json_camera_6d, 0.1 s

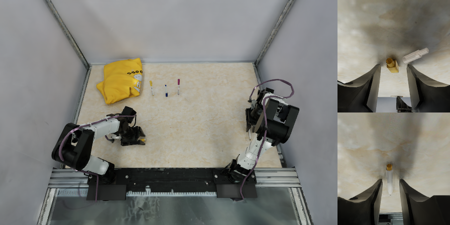R 446 91 1013, 3 49 87, 99 10 -9, 28. L -146 148 1008, 24 47 85, -3 -87 49, 40. Camera 961, -3 -48 -87
{"right": {"position": [0.446, 0.091, 1.013], "rotation": [0.126, -0.868, 0.480, 0.992, 0.096, -0.086], "gripper": 0.028}, "left": {"position": [-0.146, 0.148, 1.008], "rotation": [-0.971, 0.145, 0.189, -0.034, -0.870, 0.493], "gripper": 0.040}}

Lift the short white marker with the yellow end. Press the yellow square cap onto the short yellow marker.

{"right": {"position": [0.442, 0.100, 1.018], "rotation": [0.135, -0.854, 0.503, 0.991, 0.107, -0.084], "gripper": 0.027}, "left": {"position": [-0.146, 0.150, 1.010], "rotation": [-0.974, 0.145, 0.175, -0.039, -0.866, 0.498], "gripper": 0.041}}
